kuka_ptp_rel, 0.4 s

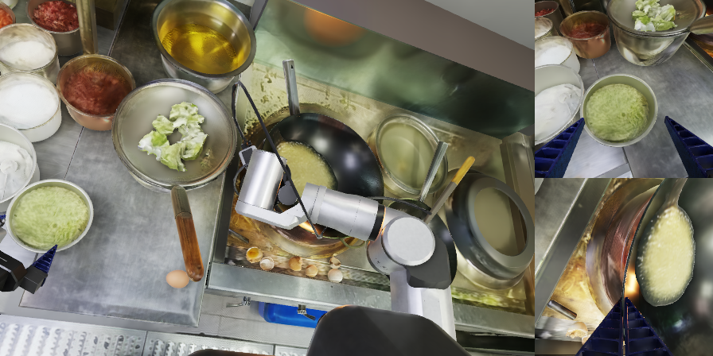R joints -102 -21 93 -75 108 -85 139, 462 -56 128, 40 -30 -86, 46 -75 48, 4. L joints 53 42 45 -125 109 48 146, 244 421 187, 77 -29 -57, -36 -93 -1, 103. Camera 112 224 963, 40 -28 -87, 10 -93 35

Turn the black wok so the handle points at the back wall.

R: PTP_REL {A1 -2.11, A2 3.54, A3 2.46, A4 7.44, A5 -4.55, A6 1.04, A7 -1.80}
R: GRIP(0.0)
